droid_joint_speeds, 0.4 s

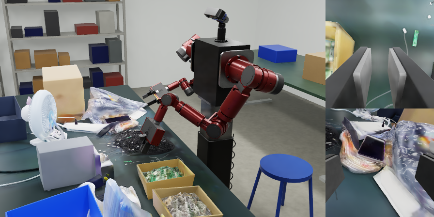R joints 52 -92 78 115 -51 -15 -153, 286 -440 136, 92 -2 -39, 10 -95 29, 78. L joints -109 -110 134 -89 19 97 -45, 504 190 103, 44 -2 -90, 4 -100 5, 17. Camera 945 1676 884, -32 -88 -34, -94 34 0

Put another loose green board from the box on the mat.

[0.00, 0.00, 0.00, 0.00, 0.00, 0.00, 0.00, 0.01, -0.25, 0.08, -0.68, -0.09, -0.43, 0.78, 0.06, 0.79]
